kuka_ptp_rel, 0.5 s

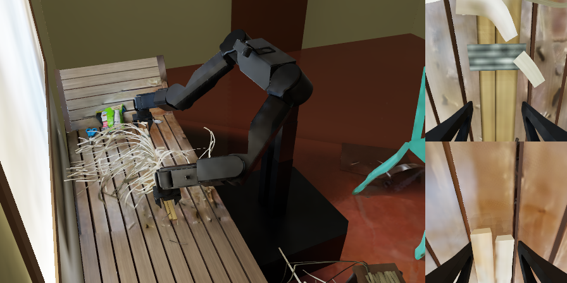R joints -46 18 -79 -32 28 -39 64, 494 -555 26, 0 3 -100, -99 14 0, 53. L joints 49 -15 -61 51 24 -64 -53, 578 93 69, -5 -13 -99, -99 13 3, 57. Torso joints 140. Base. Camera 913 1284 1216, -34 -75 -56, -91 41 0

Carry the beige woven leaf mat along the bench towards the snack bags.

R: PTP_REL {A1 -0.16, A2 -4.48, A3 4.90, A4 -15.18, A5 6.30, A6 1.61, A7 13.24}
R: GRIP(52.9)
L: PTP_REL {A1 1.50, A2 -2.37, A3 2.42, A4 8.55, A5 15.95, A6 -0.01, A7 -16.68}
L: GRIP(58.2)
